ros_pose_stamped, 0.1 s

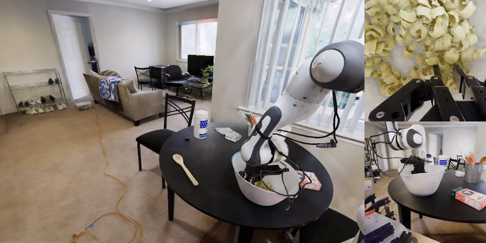R 458 -8 42, -1 0 -100, 18 98 0, 23. Camera -98 523 706, 87 -26 -41, -29 -96 1
pose: {position: {x: 0.4585, y: -0.0077, z: 0.0424}, orientation: {x: -0.090, y: -0.996, z: 0.001, w: 0.003}}
gripper: {position: 0.0227}

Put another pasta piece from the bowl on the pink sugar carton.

pose: {position: {x: 0.4568, y: -0.0071, z: 0.0423}, orientation: {x: -0.090, y: -0.996, z: 0.000, w: 0.006}}
gripper: {position: 0.0271}
